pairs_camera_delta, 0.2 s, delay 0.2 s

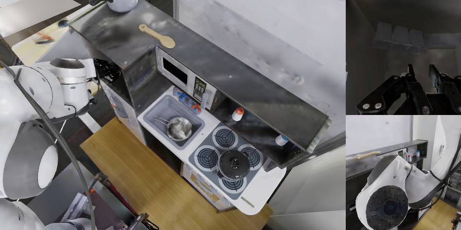R -230 -196 945, 60 -22 77, -68 -65 34, 32. Camera 952, 0 -45 -89

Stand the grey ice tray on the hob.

position x=-7 y=-9 z=+22 rotation rx=+1.6 ry=+0.0 rz=-2.1 grip=+1
